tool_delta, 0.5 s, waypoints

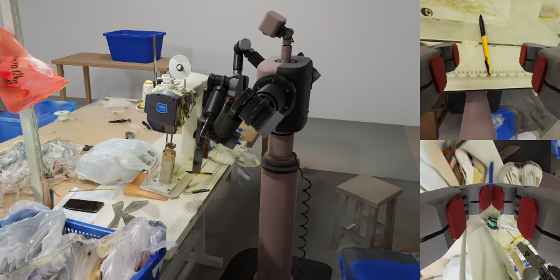R 129 738 2254, -7 93 -37, 60 -26 -75, 12. L -44 792 1852, -12 97 20, 29 -16 94, 106. Camera 847, 0 34 94, 100 0 0

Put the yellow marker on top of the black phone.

R500500500500500500499 L502494539502508506421
